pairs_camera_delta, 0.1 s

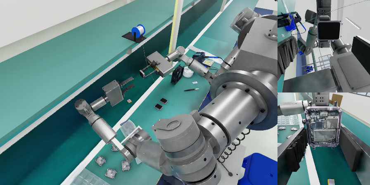R 30 -108 1012, -80 54 -26, -59 -68 44, 39. L -42 -58 989, 80 -54 25, -6 -50 -87, 66. Camera 904, 0 -71 -71

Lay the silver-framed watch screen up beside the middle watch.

R: position x=+0 y=+0 z=+0 rotation rx=-0.1 ry=+0.0 rz=+0.1 grip=-39 | L: position x=+15 y=-12 z=+4 rotation rx=+0.0 ry=-0.1 rz=+0.1 grip=-1
